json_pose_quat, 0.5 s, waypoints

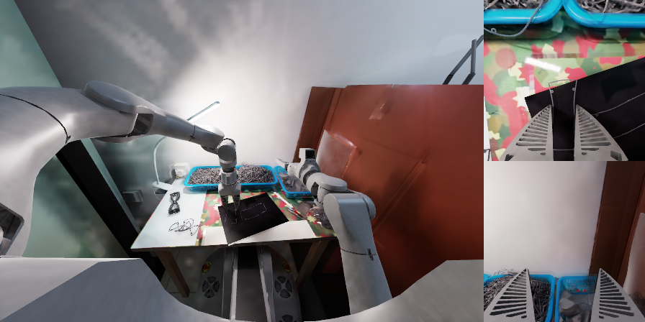R 379 -221 227, 97 1 -23, 1 -100 0, 119. L 248 82 18, 1 -1 -100, 4 -100 1, 40. Base. Camera -234 25 573, 87 0 -50, 0 -100 0
{"right": {"position": [0.379, -0.221, 0.227], "rotation": [0.001, -0.784, -0.005, -0.620], "gripper": 0.119}, "left": {"position": [0.248, 0.082, 0.018], "rotation": [0.003, 1.000, 0.021, 0.002], "gripper": 0.040}, "base": [0.000, 0.000, 0.000]}

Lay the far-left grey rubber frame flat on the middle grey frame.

{"right": {"position": [0.380, -0.221, 0.227], "rotation": [0.001, -0.783, -0.005, -0.622]}, "left": {"position": [0.249, 0.061, 0.039], "rotation": [0.001, 0.997, -0.074, -0.001], "gripper": 0.037}}
